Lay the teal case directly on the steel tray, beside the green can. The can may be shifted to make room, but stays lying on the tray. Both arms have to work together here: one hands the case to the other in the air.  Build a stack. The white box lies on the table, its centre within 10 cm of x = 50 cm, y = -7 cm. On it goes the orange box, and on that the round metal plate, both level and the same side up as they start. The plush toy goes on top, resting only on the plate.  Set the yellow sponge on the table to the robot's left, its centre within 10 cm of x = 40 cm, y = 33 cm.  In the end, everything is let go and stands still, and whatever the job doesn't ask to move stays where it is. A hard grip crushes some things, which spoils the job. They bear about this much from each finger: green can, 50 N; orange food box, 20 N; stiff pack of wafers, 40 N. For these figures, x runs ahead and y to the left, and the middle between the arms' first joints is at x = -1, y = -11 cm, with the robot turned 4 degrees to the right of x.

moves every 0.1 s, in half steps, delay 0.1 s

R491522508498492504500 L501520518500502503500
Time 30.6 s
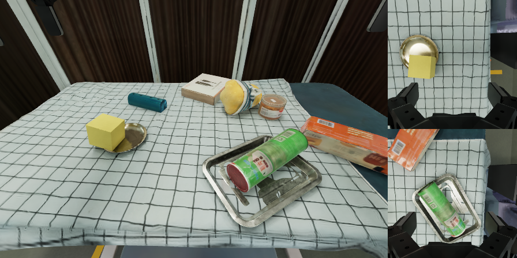C539 R564510304501600496494496400085e557423190 L441510313500600498490498401085e432424197

R481546515497484508500 L501540534498502507500
R462596529493464520500 L502586568496506517500
R444640540490446531500 L501626594493508525500
R434674544488434540500 L500658610490508531500
R431688543489428545500 L499676615486508532500
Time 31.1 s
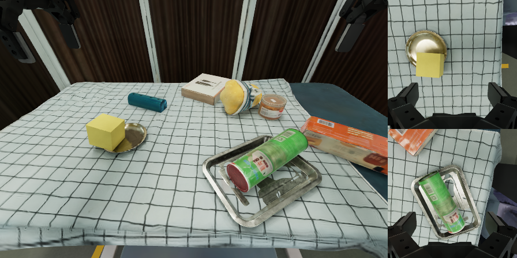C539 R559520308493600495513496401085e559420198 L441519321492600500487499401085e434420208

R442678537491436541500 L494668603485508528500
R450662529493444534500 L491658592486506523500
R467622520495464521500 L490622566489502515500
R478586515498478513500 L489590545494500508500
R488548514500488506500 L493550528
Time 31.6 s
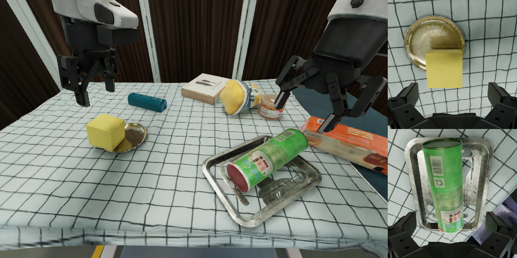C539 R549548312475596485546499411085e563415226 L440546335477597494483489402085e438416243

R494522511501494504500 L495522518
R497508511 L497506511
R498504510 L497500508
R498506507 L497502506
R498506504 L496502504
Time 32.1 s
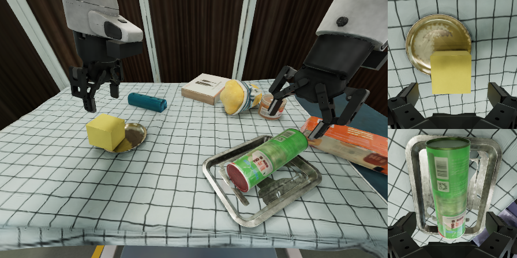C539 R548552313474595485549499413085e562416232 L440550338476597493483488402085e438417250

R497508503 L497504503
R499508501 L499504501
R500506503 L499504501
hold
hold
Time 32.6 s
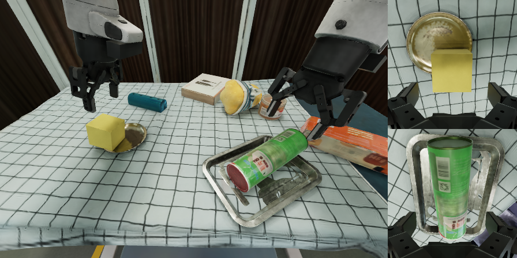C539 R548553314473595485549500413085e562416233 L440550338476597493483489402085e438417250

hold
hold
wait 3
R495520494 L494520500
R489542491500498500500 L490544498
R482570486 L482572495
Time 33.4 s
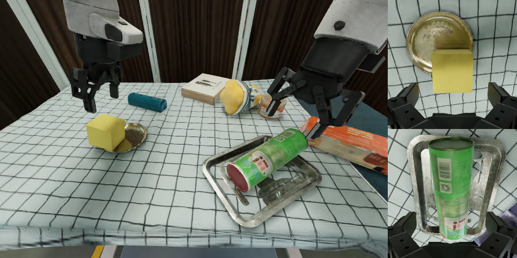C539 R548553314473595485549500413085e561416235 L439551339475597493483489402085e437417252

R480590481 L476592492
R478594479 L475596487
R481590479 L477590486
R482574484 L481572488
R485560487 L485556489
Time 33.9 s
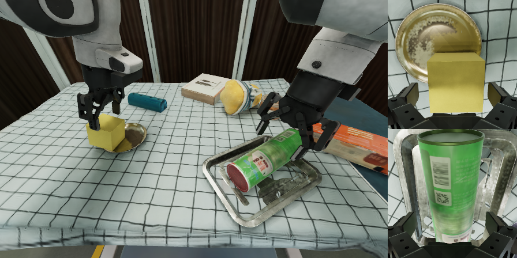C539 R544567312472595485549501413085e558418246 L436566338475597493483489402085e436420262

R489538491 L489532491
R493520495 L492516494
R493508498 L493504495
R493502501 L494498497
R493500501500498500460 L494498497501498501460
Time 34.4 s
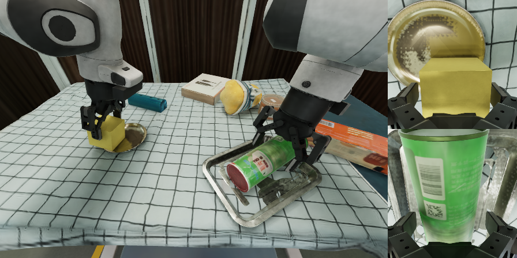C539 R543573310473595484550500413085e555420252 L435572337476597493483488402085e435423268

R493500501500498500460 L494496497501498501460
R494500500500498500460 L494496497501498501460
R497500500500498500460 L497498497500500500460
R499490501500500500460 L499480496500500500460
R497480500500500500460 L500464494500500500460
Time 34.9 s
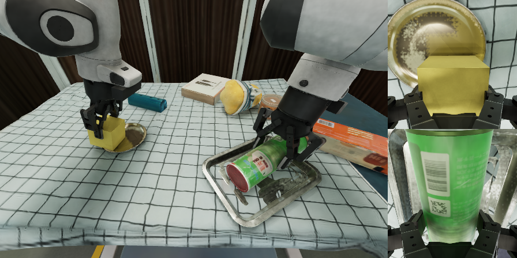C539 R542573311473595484551500414059e555420252 L434572338476597493484489402058e435422267

R483478508500502500460 L478436493502500496460
R468476515499506499460 L457414488502500490460
R455478522499508499490 L407420481502502482490
R446482527499510499490 L365436474504502475490
R449490524497510500490 L340472470506502471490
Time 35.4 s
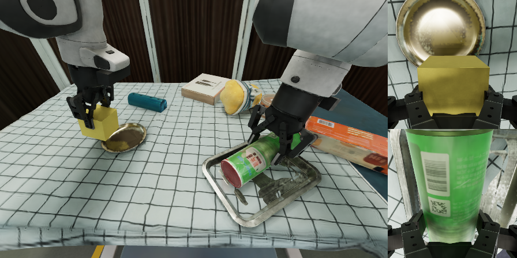C539 R538572313473595485550501413059e555420252 L427563340480598496484492402058e434420261

R455496522497508500490 L336502471507502466490
R471500516497508500490 L365530477507504472490
R484502509497506500490 L396548484505506476490
R494500505497506500490 L444554494504506483490
R497498506 L476554503502506490490
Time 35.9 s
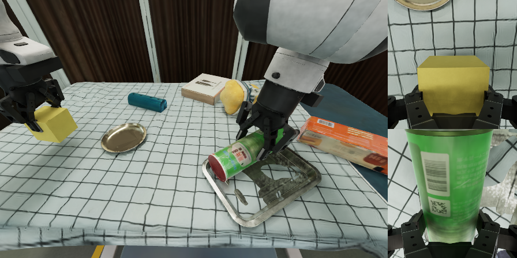C539 R532571316473595485548500412059e553421253 L398563335497600500485499401058e427419257

R497494506 L497540508500506494490
R497494506 L504524513499506496490
R497494503 L504512513
R497496500 L505504514
R499496499 L505502514
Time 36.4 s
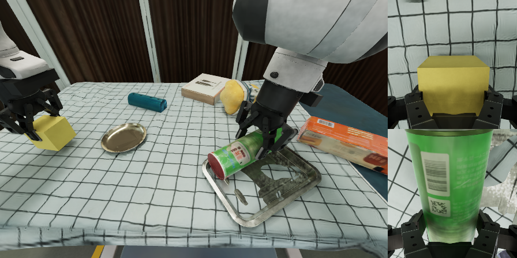C539 R532571317473595486546500411059e552421254 L396569334498600500484499401058e425421262

R500496497 L505502512
R500496497 L505504509
R503496497 L504504504
R503496497 L503504500
R501496499
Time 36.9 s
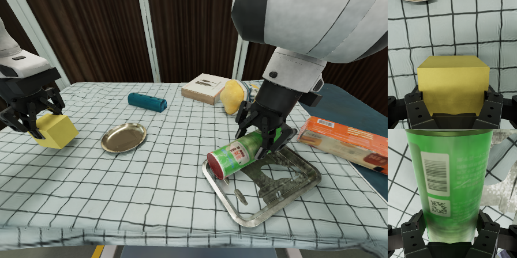C539 R532571317473595485546500411059e552421253 L397569336500600500482500402058e425421263

hold
L497498497
L497496497
L499496499
hold
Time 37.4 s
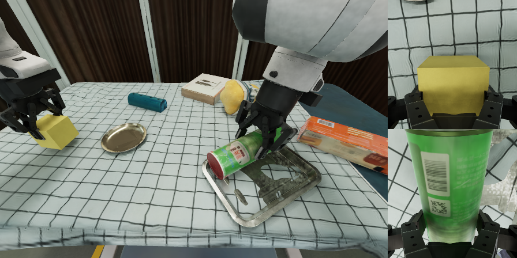C539 R532571317472595485546499411059e552421253 L396569336500600500482500402058e424422264

hold
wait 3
R503508497 L501506499
R500512497 L501516499
R500520497 L501524499
R501526499 L501534499
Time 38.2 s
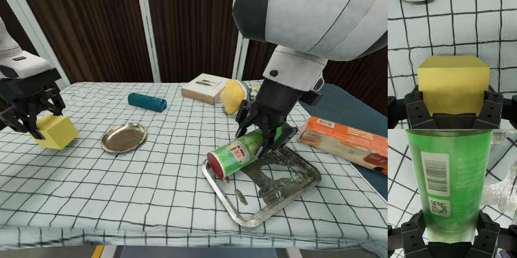C539 R532571317472595485546500411059e552421253 L397569336500600499482499402058e424422264

R501530499 L500536500
R500532500 L497536503
R500528503 L497528506
R500524506 L495522507
R498520510506500500521 L495514510504500502527
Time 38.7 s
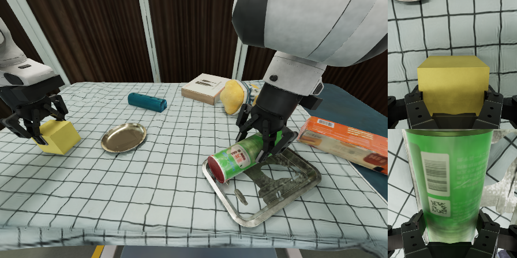C539 R532573315473595483546498411059e552421255 L397573334501600498482498402058e424423267

R498518510506500500521 L495510510504500502527
R498516510506500500521 L495508510506500503527
R498516510504500499514 L495510510504500502521
R505496509503500500506 L497486506504500502512
R511474509 L497460503
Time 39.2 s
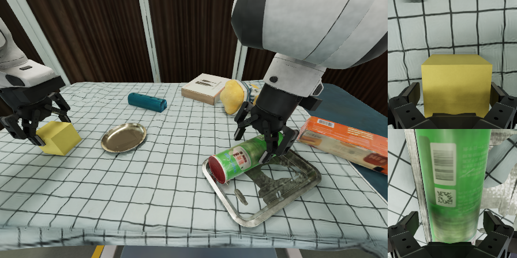C539 R532573316472595485546499411079e552421255 L397574335500600499482499402083e424423267

R514434533506496497500 L511424530500502494500
R517400555512492495500 L526392555496506490500
R511386593519490494506 L549388596491512481491
R503386622523488493506 L565396628490516477491
R496404641526484490500 L578420648487518471494
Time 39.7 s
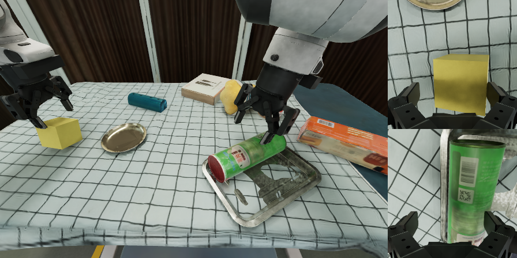C539 R533563327475597492551506414083e554420251 L400562345506600498479499402079e425422265

R491424651526482487500 L583446660486520467500
R490444658528482483500 L584474667485520465500
R486460666528480480500 L582494671485522465500
R482474676531480477500 L582512674483520467500
R479482682532480476500 L585522674485520468500
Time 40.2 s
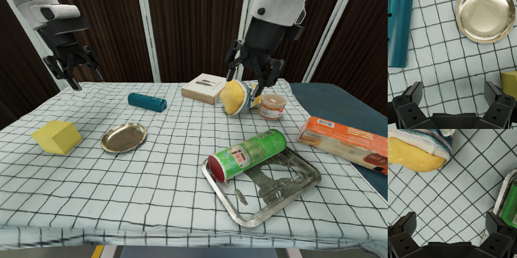C539 R531548355482598510563519425085e553421253 L416550373525597492468500405076e424429277

R477490686534480475500 L582538653486516472500
R477494689532480473500 L576550631488514478500
R480498692532480473500 L557554586491510487500
R482500695531482472500 L539550551493506493500
R485508697531482472500 L520530525494504497500
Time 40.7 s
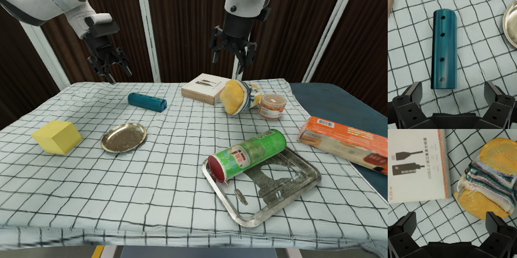C539 R525544386493595530577524441085e547429268 L431558396538591485460502409076e421448297

R486514702531484472500 L507508510
R486528699530486473500 L500492503
R486540699527488473500 L499486499
R492558672522492477500 L499488496
R494568648518494481500 L500492494
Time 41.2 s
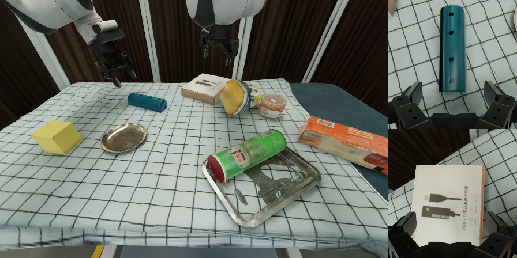C539 R521547417501589545587521456085e540446285 L433561399540590484459502409076e421453301

R501562608513498488500 L499494496
R503550578510500491500 L497498497
R510524553507502493500
R514502539507504496500
R516488529506504497500
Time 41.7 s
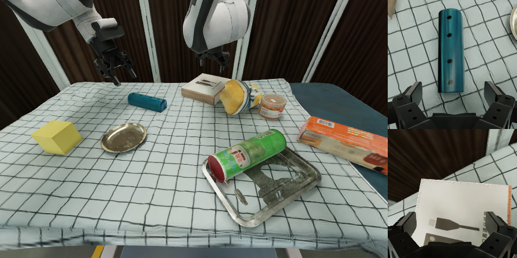C539 R518559430504587549590518460085e536462295 L433560398540590482458501409076e421453301

R517484522506506497500
R517486519504506496500
R518490516503504497500
R515494513
R510498508
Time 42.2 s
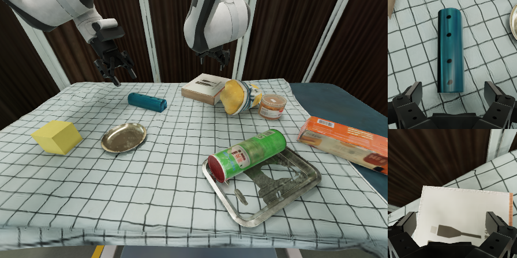C539 R519558432505586551590519459085e536464295 L433560398539590482458500409076e421453301

R506500503
hold
hold
R499500496
R499500496
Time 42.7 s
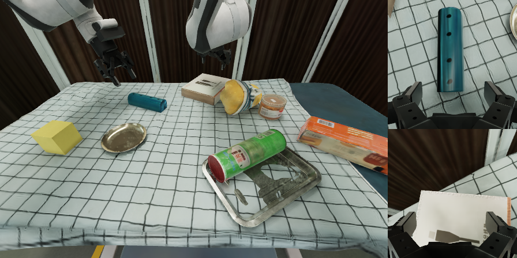C539 R521557434506585552589518459085e537464296 L432560398539590482458500409076e421453301

R497500497
hold
hold
hold
hold
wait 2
